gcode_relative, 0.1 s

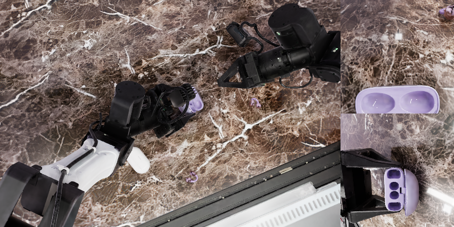R 264 -97 85, 15 79 -59, 5 -61 -79, 24. L 264 0 21, 8 -85 -51, -100 -8 -2, 64. Camera 124 88 753, 17 -7 -98, -38 -93 0

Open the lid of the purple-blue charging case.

T1 G91 G1 X0.0 Y0.0 Z0.0 A0.0 B0.0 C0.0 S23.8
T2 G91 G1 X-0.2 Y-0.2 Z-0.5 A0.0 B0.0 C0.0 S59.8
